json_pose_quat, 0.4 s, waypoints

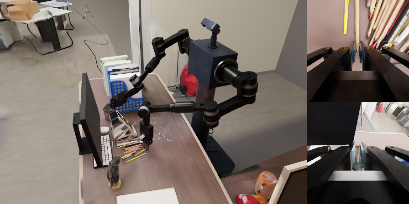R 720 -230 125, 68 -41 -61, -33 -91 25, 10. L 536 181 17, 2 1 -100, 37 -93 0, 8. Camera 868 1242 1154, -28 -78 -56, -94 34 0
{"right": {"position": [0.720, -0.230, 0.125], "rotation": [0.188, 0.891, -0.100, 0.401], "gripper": 0.010}, "left": {"position": [0.536, 0.181, 0.017], "rotation": [0.004, -0.982, -0.187, -0.012], "gripper": 0.008}}

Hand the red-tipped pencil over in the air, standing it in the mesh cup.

{"right": {"position": [0.720, -0.230, 0.126], "rotation": [0.186, 0.890, -0.101, 0.403], "gripper": 0.022}, "left": {"position": [0.535, 0.180, 0.027], "gripper": 0.003}}
